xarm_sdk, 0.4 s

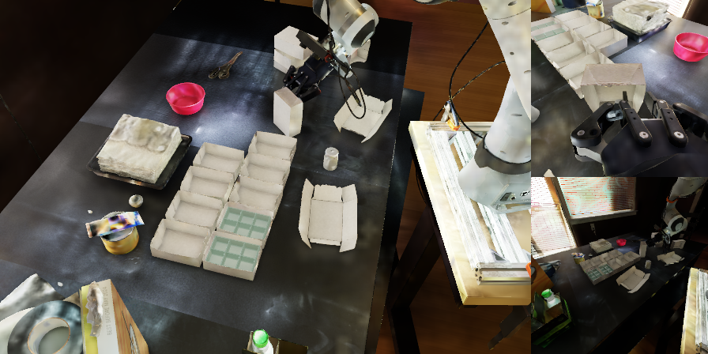R 508 -305 78, 71 45 -55, 52 -85 -2, 36. Camera 580 717 916, -1 -65 -76, -100 1 0
arm.set_servo_cartesian([508.4, -305.0, 78.4, -177.8, -56.8, 29.5])
arm.set_gripper_position(346)

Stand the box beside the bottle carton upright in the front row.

arm.set_servo_cartesian([517.8, -304.5, 64.7, -179.6, -54.7, 30.9])
arm.set_gripper_position(0)
